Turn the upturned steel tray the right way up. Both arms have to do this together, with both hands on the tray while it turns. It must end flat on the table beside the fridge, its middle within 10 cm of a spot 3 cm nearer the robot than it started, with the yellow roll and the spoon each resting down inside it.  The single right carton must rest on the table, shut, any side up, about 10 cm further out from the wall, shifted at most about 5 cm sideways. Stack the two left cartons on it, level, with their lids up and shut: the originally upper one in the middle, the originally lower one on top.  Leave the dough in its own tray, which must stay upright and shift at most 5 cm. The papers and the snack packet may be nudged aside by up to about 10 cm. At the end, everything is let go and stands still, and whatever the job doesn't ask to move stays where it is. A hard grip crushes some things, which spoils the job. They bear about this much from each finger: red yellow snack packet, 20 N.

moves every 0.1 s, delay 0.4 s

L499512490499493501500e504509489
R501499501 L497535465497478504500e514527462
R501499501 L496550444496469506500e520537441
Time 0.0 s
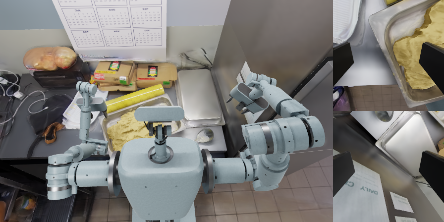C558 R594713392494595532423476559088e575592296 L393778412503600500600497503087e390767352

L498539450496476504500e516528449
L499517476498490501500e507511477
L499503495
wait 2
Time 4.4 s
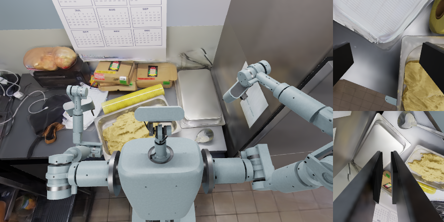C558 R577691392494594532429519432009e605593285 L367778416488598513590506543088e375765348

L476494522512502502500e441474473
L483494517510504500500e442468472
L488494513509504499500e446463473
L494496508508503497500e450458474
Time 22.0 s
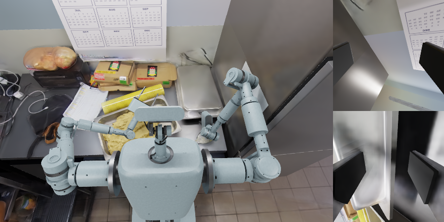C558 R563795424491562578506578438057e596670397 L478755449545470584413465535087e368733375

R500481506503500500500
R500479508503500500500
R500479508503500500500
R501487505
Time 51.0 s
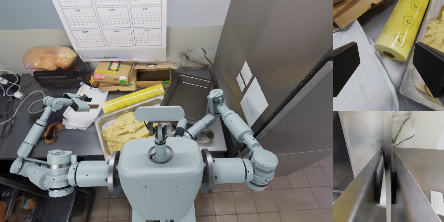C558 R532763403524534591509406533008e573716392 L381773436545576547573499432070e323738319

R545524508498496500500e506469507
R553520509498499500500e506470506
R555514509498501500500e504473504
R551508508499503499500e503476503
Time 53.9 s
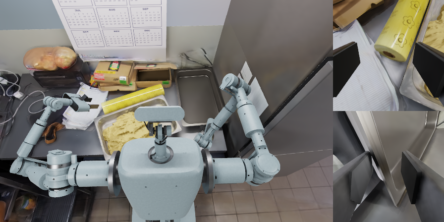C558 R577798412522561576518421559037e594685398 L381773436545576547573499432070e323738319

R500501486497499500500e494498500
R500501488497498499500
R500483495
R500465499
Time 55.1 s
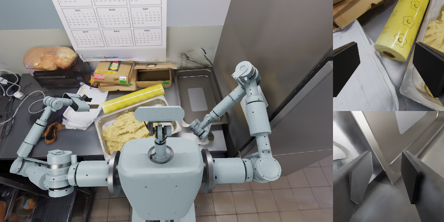C558 R566777402529576558526435572037e596661395 L381773436545576547573499432070e323738319

hold
R499502499498498498500e499501501
R498506496496497497500e498504501
R496511493493495496500e497507502
R493516490490493494500e495510503
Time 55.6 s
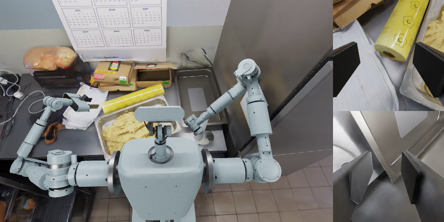C558 R564776402528577558526436572037e595657393 L381773436545576547573499432070e323738319

R491520487487492493500e493512504
R489523484485490493500e493514504
R487523482484489493500e492516504
R484524480482488494500e492517504
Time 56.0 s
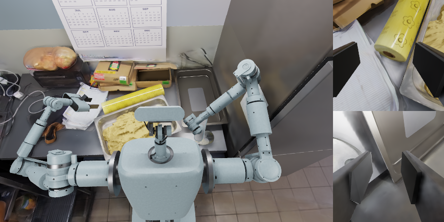C558 R563780399530580552516442580037e594660394 L381773436545576547573499432070e323738319

R482524479482487495500e492517504
R482522479483488496500e491517503
R481521480484488498500e492516503
R481518482485488499500e494515502
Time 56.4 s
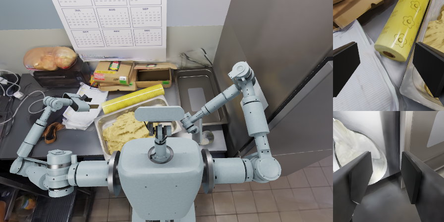C558 R558791391532588536496464593037e591666396 L381773436545576547573499432070e323738319

R483515483487490500500e494513502
R485512486489492501500e495511501
R489509490492493500500e496508501
R494505494496496500500e497505500
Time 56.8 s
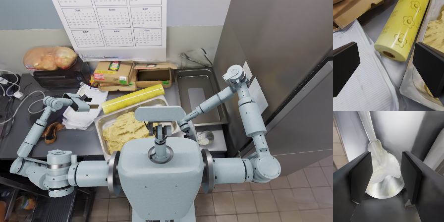C558 R550800382532593519477488597037e588672397 L381773436545576547573499432070e323738319

R497502498e500501500
hold
hold
hold
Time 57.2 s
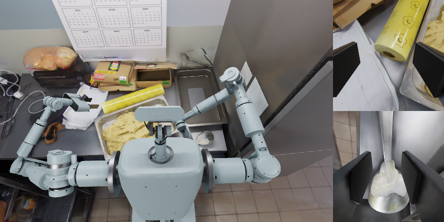C558 R545804377530595510468500595037e586676397 L381773436545576547573499432070e323738319

hold
R500508500e499506501
R500523500e496518501
R501526499e495520501
R501513498e498510501
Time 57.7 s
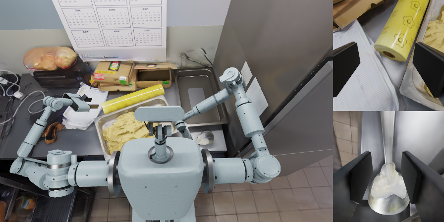C558 R545804377530595510468500595037e585678397 L381773436545576547573499432070e323738319

R500503499
hold
hold
hold
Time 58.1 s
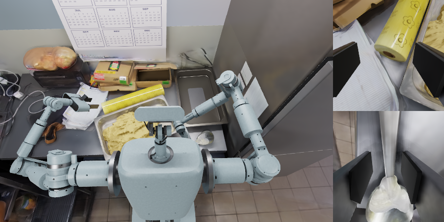C558 R545811377529595510467501595037e584682398 L381773436545576547573499432070e323738319

R500500500500500500462
R500500500500500500462
R500500500500500500480
R500500500500501500484
R500500500500501500484
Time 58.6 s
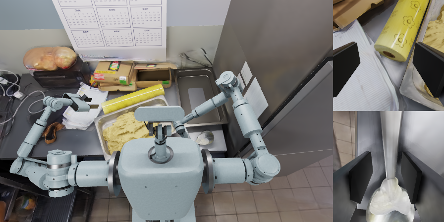C558 R545812377529595510467501595019e584683398 L381773436545576547573499432070e323738319

R500500500500500500484
hold
hold
hold
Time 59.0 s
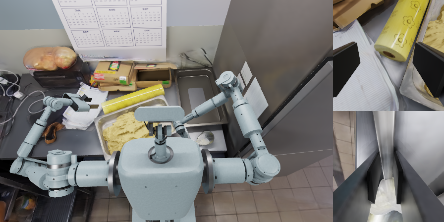C558 R545812377530595510468500595016e584682398 L381773436545576547573499432070e323738319

hold
R500488500
R500476500
R499463501500494501490
R500454502500488500490
R500449502501485500490
R499446502501483501490e515459491
R500468502500490500490e511478494
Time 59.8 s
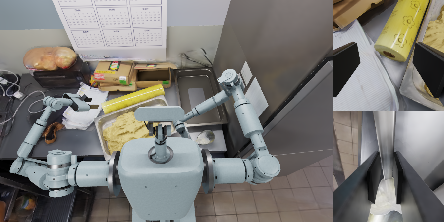C558 R544803376528595510464501593016e586675397 L381773436545576547573499432070e323738319

R500493501
hold
hold
R499500501e500500500
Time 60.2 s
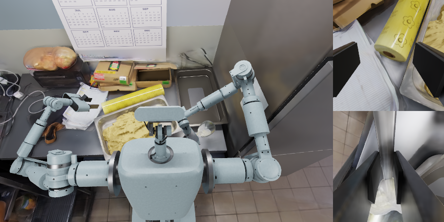C558 R544783377525595516446500584016e590662395 L381773436545576547573499432070e323738319

R498501503500499500490e500500500
R496502506499498500490e500501500
R494503510498497500490e501501500
R493504513497496500490e501502501
R492504516497495500490e501503501
R491505519497495501490e501503501
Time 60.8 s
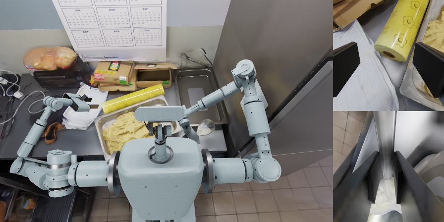C558 R543784378525595516444501583016e591661394 L381773436545576547573499432070e323738319

R490506522496494501490e501503501
R490506526496493501490e501505501
R489506529497493501490e501505501
R490506531497493502490e500505501
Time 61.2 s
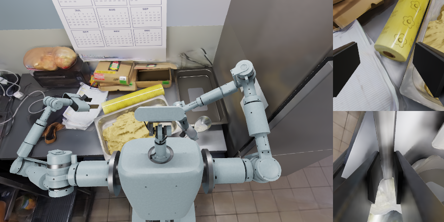C558 R539786385523596514438504578016e591662395 L381773436545576547573499432070e323738319

R490505534497492502490e501505501
R491505538497491502490e501506501
R492505540497490503490e501506501
R495504542499490503490e501505501
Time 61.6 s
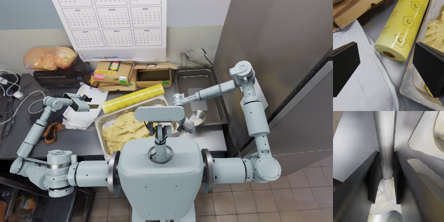C558 R535788395521597511430507571016e591664395 L381773436545576547573499432070e323738319

R497503545500490502490e501506501
R498502546500490502490e500507502
R499501547500490503490e501506501
R502499548501489503490e502506501
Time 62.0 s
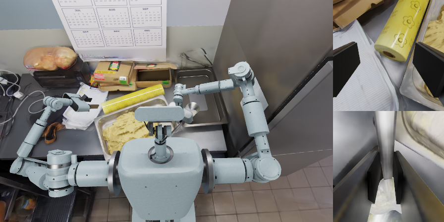C558 R530790414514598510418506557016e591666396 L381773436545576547573499432070e323738319

R505498548502489502490e502506501
R508498548503490501490e501506501
R509496547503490501490e501505501
R510495545503490501490e501505501
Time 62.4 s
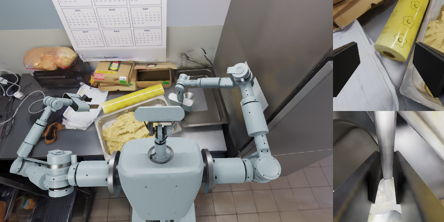C558 R529790432510599512410504544016e592669396 L381773436545576547573499432070e323738319

R512494544504491501490e502505501
R513493541505491500490e502504501
R513493538505492500490e501504501
R513493534504493500490e500504501
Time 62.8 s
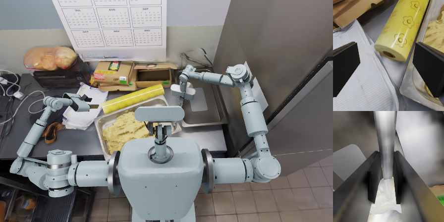C558 R533789456505598517403500526016e592671397 L381773436545576547573499432070e323738319

R514493531504493499490e500504501
R512493527504494499490e500504501
R511494522503495499490e500503500
R509495517502496499490e499503500
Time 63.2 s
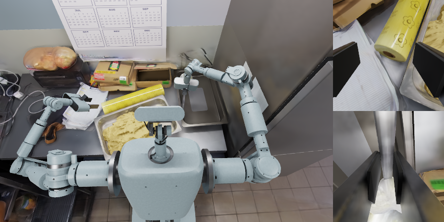C558 R538786472501597524401498512016e593673397 L381773436545576547573499432070e323738319

R506496512502497499490e499502500
R503498507e499501500
R501500503e499501500
R501500501
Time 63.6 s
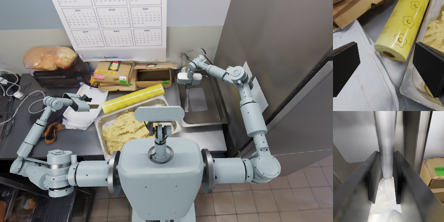C558 R542784482501596529400499504016e593675397 L381773436545576547573499432070e323738319

hold
hold
hold
hold
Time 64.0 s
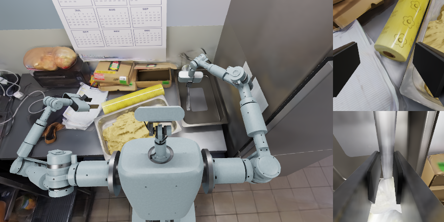C558 R543783484501595530400500503016e593677398 L381773436545576547573499432070e323738319

R499517502e496513502
R499556503e489541503
R500584499e484560502
R501570494e487549499
R500532494e494522499
R500505499
hold
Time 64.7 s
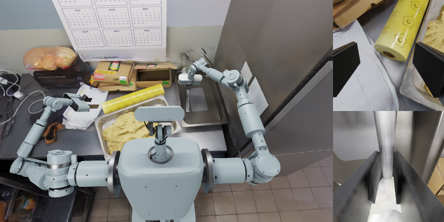C558 R543803486500595531400499503016e590685398 L381773436545576547573499432070e323738319

hold
hold
R500500500500500500522
R500500500500500500522
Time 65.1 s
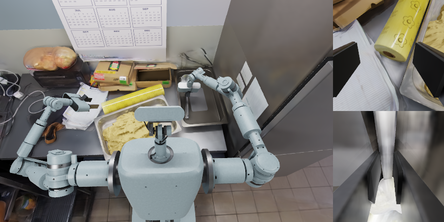C558 R544811484501595530400500503016e588695398 L381773436545576547573499432070e323738319

R500501500500500500512
hold
hold
hold
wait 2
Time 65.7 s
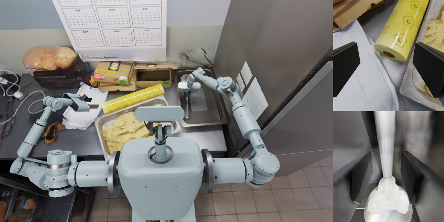C558 R544811484501595530400500503037e588694398 L381773436545576547573499432070e323738319

R497482499
R495465498501500500500
R489462497505501500500
R483465494507501499500
R480465493507501499500
R479466492507501499500
R479466492507501499500
R478466492507501499500
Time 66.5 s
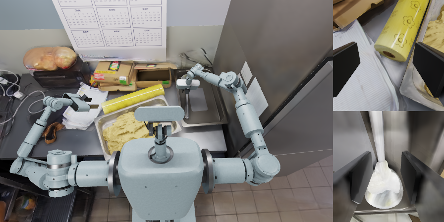C558 R539796482501593536400500505037e589681398 L381773436545576547573499432070e323738319

R487480496504500500500
R497495499
hold
hold
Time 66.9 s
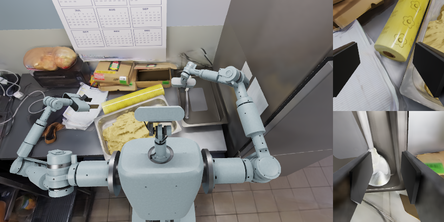C558 R531784479503590544400500507037e586669396 L381773436545576547573499432070e323738319

hold
R500499502501499499500e499500500
R500497509503497498500e499500500
R499494516506494498500e499500500
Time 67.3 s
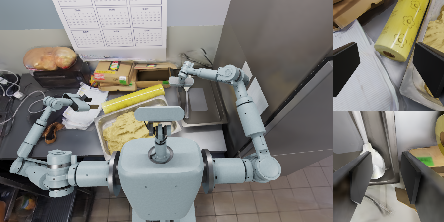C558 R527780479502588547400499506037e584664395 L381773436545576547573499432070e323738319

R498490523509491497500e500499500
R496486528511488495500e499499500
R494482532513485494500e499498500
R490479533515482494500e500498499
R486476533516480492500e499498499
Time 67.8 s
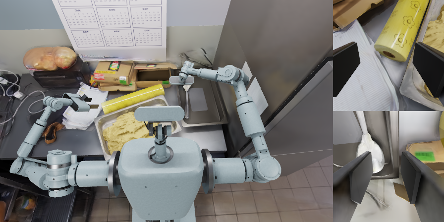C558 R528777485501584554400502498037e584664395 L381773436545576547573499432070e323738319

R482474530516477490500e498498500
R477473526516475489500e499498499
R475474521517474488500e499498499
R471477513516472487500e498498499
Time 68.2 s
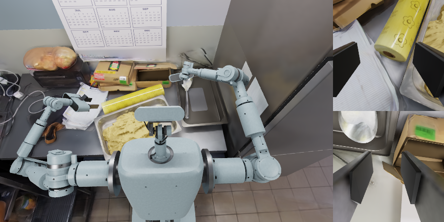C558 R523769500491570571405515473037e583664395 L381773436545576547573499432070e323738319

R469482505515471485500e498498499
R470487498514471483500e498498499
R472493491512471482500e498498499
R475499486511471482500e498498499
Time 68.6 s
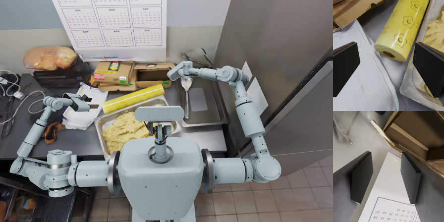C558 R512758508472555579424538447037e583663395 L381773436545576547573499432070e323738319

R481506481510472481500e498498499
R487511478509473481500e498498499
R492515477507474481500e499498500
R499518477506477481500e499499500
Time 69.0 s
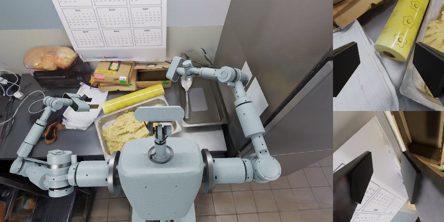C558 R498754505447549570473568432037e582662395 L381773436545576547573499432070e323738319

R504519478505479482500e499498500
R508519480504480483500e498499500
R511518483503483484500e498499500
R513515487502487487500e499499500
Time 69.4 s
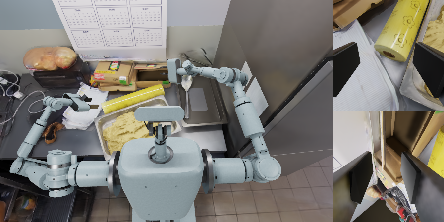C558 R494759495438558553521577440037e581661394 L381773436545576547573499432070e323738319

R511512490502490490500e499499500
R509509493501493492500e499500500
R505505496500496495500e500500500
R502502499e500500500
